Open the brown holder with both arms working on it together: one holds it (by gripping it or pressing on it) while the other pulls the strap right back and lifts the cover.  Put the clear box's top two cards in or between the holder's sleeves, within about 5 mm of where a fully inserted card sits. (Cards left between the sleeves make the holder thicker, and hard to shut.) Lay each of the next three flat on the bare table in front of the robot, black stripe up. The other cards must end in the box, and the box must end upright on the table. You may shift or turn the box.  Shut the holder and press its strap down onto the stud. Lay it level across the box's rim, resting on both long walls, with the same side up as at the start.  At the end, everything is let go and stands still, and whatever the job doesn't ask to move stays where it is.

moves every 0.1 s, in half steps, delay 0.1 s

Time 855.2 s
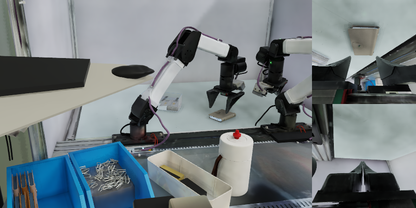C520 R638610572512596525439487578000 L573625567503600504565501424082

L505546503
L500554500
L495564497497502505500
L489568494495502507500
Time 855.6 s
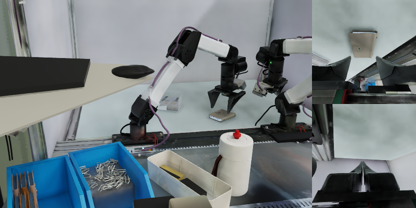C520 R638610572512596525439487578000 L575626569506600506565501424082

L489566494495502507500
L491558493495502507500
L491556493495502507500
L489556492495502507500
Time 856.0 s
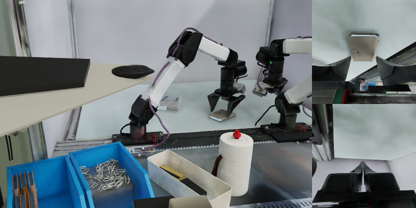C520 R638609572512596525439487578000 L575630569506600506565501424082

L486558490495502507500
L486552490495502507500
L487544492495502507500
L489540492495502507500
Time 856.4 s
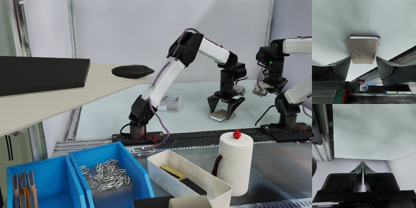C520 R638610572512596525439487578000 L575632569506600506565501424082

L487538492495502507500
L486538490495502509500
L484538490493502509500
L486534490495502509500
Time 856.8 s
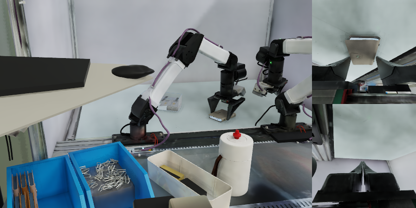C520 R638610572512596525439487578000 L575634569506600506565501424082

L489522494497502505500
L489520494497502505500
L489520496497502505500
L489520494497502505500
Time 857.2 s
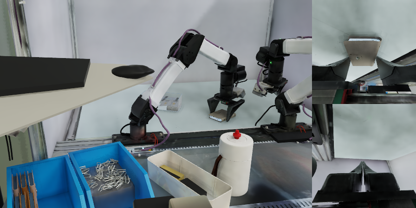C520 R638610572512596525439487578000 L575635569506600505565500424082

L489520494497502505500
L489520492497500505500
L489520492497500507500
L489520492497500507500
L489520494497500507500
L489520494497500507500
L489520494497500507500
L489520494497500507460
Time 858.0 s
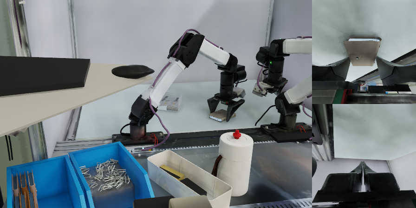C520 R638610572512596525439487578000 L575635569506600505564500424082

L489520494497500507460
L487520496497500507460
L487518496497500507460
L487518496497500507460
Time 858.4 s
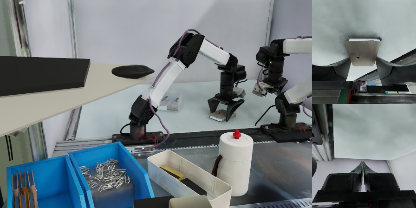C520 R638609572512596525439487578000 L575635569506600505564500424077

L489518494497500507490
L489518494497500507490
L489518494499500506490
L489518494499500506490
L489520494497500507490
L487520496497500507490
L487520496497500507490
L489518496497500507490
L489518494497500507490
L489520494497500507490
L489518494499500506490
L489520494497500507490
L487518496497500507490
L487518496497500507490
L487518496497500507490
L489518494499500506490
L489480494497500507490
L491440493497500507490
L486404498499500506490
L486368504
L459368520502490500490
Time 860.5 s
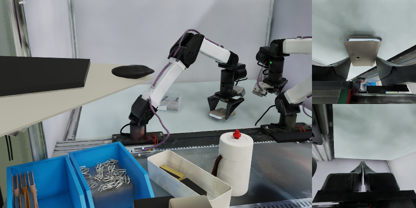C520 R638609572512596525439487578000 L574630568503600503564501424077

L429378529502482500490
L401406539500476500490
L393420544502474498490
L408436534504478497490
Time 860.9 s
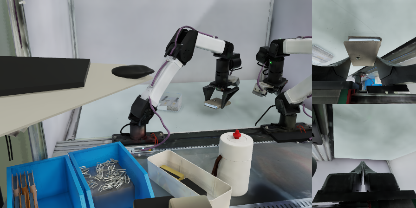C520 R638609572512596525439487578000 L567620574502600503570501429077

L418448530506480497490
L424454531505482495490
L430456533507484493490
L429454541511482490490
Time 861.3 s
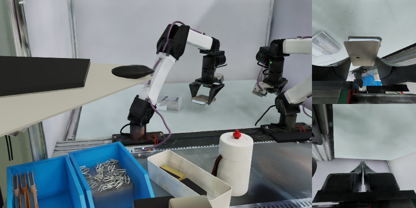C520 R638609572512596525439487578000 L552619578498600501578502438077

L428452547513480490490
L436452544513484490490
L434454546513482492490
L430458545511482492490
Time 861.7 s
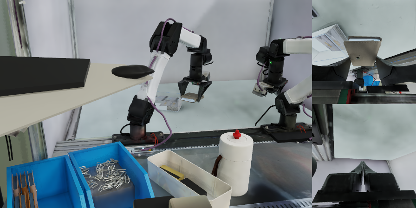C520 R638609572512596525439487578000 L540618584499600501585502447077

L433460540511484492490
L427458543511482494490
L426456543513482494490
L431458538511484494490
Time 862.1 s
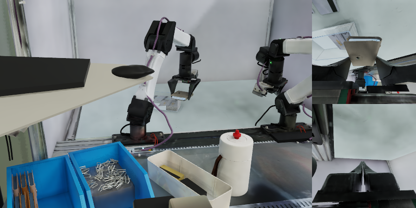C520 R638609572512596525439487578000 L529618590499600501590502456078

L427460539511484494490
L431460540511484494490
L435460538514486496490
L456460529514490496490
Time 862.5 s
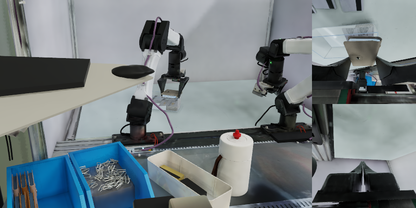C520 R638609572512596525439487578000 L518618596499600501594502466078

L465462525514496496490
L471464524512500496490
L469466525512502496490
L470466527512500496490
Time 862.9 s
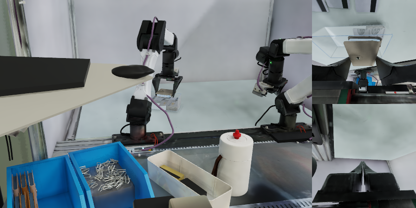C520 R638609572512596525439487578000 L512618598499600502595502469078

L476466526511500494490
L481468523511502494490
L487468524511502494490
L487470524512502496490
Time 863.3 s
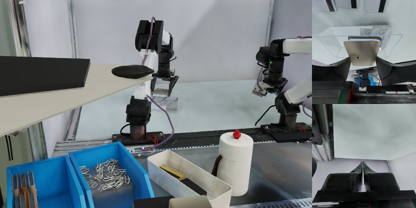C520 R638609572512596525439487578000 L507618600499600502595502469078

L486470526512502496490
L489470524512500496490
L493470523512500496490
L499470520512500496490
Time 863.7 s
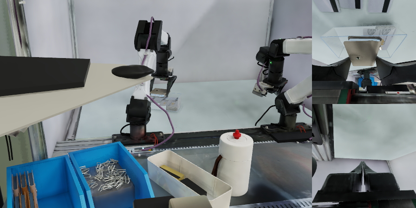C520 R638609572512596525439487578000 L505618601499600502595502469078

L501470520512500496490
L503470520512500496490
L503470520512500496490
L503472518510500497490
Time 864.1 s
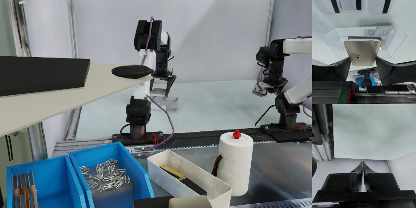C520 R638609572512596525439487578000 L505617601499600503595502469078

L500476512508500497490
L499482504
L500488498
L501488496
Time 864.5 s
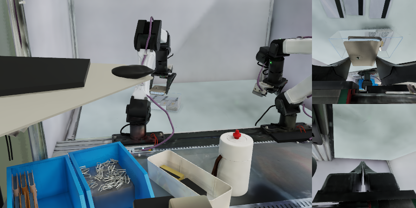C520 R638609572512596525439487578000 L505616604500600506595502469078

L501490496
L501492496
L501498496
L501502496
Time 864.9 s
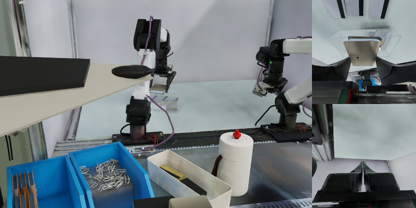C520 R638609572512596525439487578000 L505614604500600508595502469078

L501504496
L501504496
L501504496
L501504496
L501504496
L501504496
L502504498
L502504498
L500512498
L499518496
L497526496498498500490
L499530496
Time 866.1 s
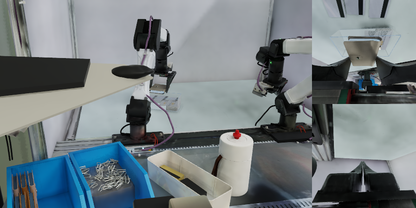C520 R638609572512596525439487578000 L505614603500600507595502469078

L500524502
L501524506
L501522506
L501526506
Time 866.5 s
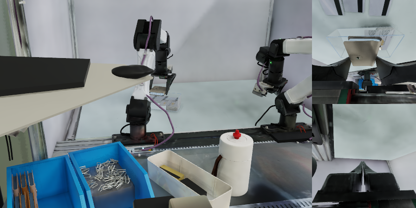C520 R638609572512596525439487578000 L504616602500600506595502469078

L501526506
L501526508
L501528506
L501524506
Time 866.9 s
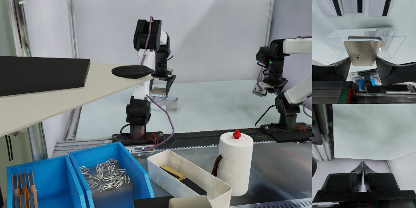C520 R638609572512596525439487578000 L504618602500600506595502469078

L501520506
L501518506
L501518506
L501518506
L501518506
L501518504
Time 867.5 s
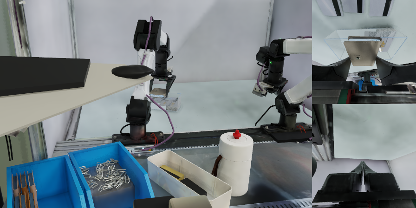C520 R638609572512596525439487578000 L505619602500600506595502469078

L501516504
L501516504
L501516504
L501516504
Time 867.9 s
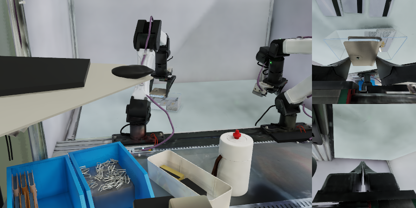C520 R638609572512596525439487578000 L505619602500600507595502469078

L501516504
L501516504
L499516504
L501516504
L501516504
L501512504500498500514
L500510502500498500507
L500510502500498500507
L500506500
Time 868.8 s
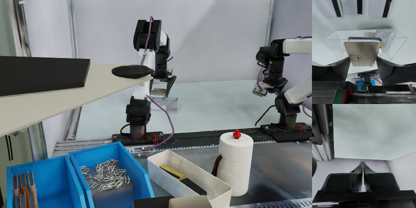C520 R638609572512596525439487578000 L505619602501600507595502469082

L498504500
L498504498
L499496496
L499486496
L499478496
L499470496
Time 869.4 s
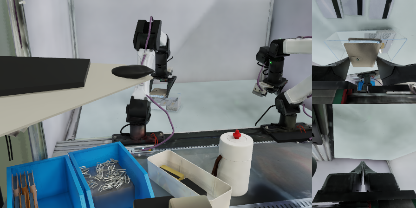C520 R638609572512596525439487578000 L505619603501600508595502469082

L500462498
L500458500
L499436496
L499414494
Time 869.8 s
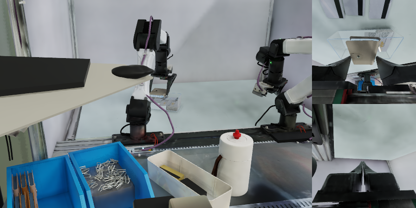C520 R638609572512596525439487578000 L505616603501600508595502469082

L499396492
L500392488
L497426478490498503500
L496464472486498504500
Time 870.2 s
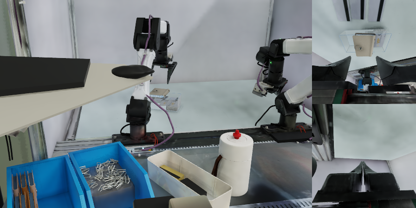C520 R638609572512596525439487578000 L506601606502599513595502469082

L494496471484498504500
L497504476486496504500
L498502486490496503500
L498502488492498501500
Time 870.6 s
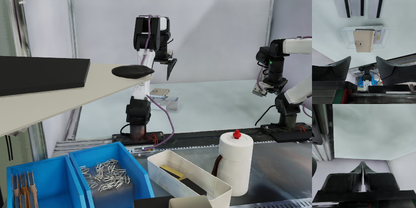C520 R638609572512596525439487578000 L505598604501599510595502469082

L499500492494498501500
L500498498
L502494500
L500496502
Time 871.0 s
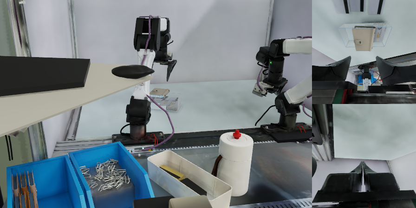C520 R638609572512596525439487578000 L505599603500600506595502470082

hold
hold
hold
hold
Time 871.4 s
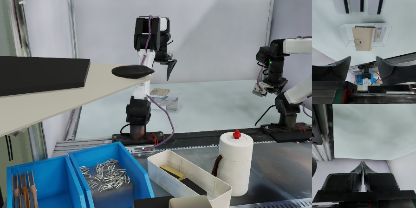C520 R638609572512596525439487578000 L505599603500600506595502470082

hold
hold
hold
hold
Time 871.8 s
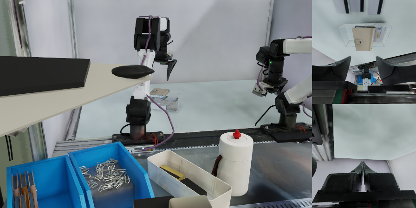C520 R638609572512596525439487578000 L505599603500600506595502470082

hold
hold
hold
hold
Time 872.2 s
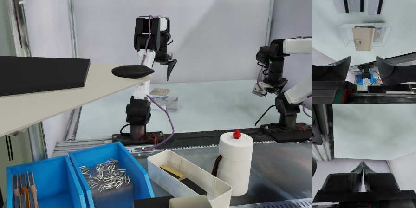C520 R638609572512596525439487578000 L505599603500600506595502470083

done
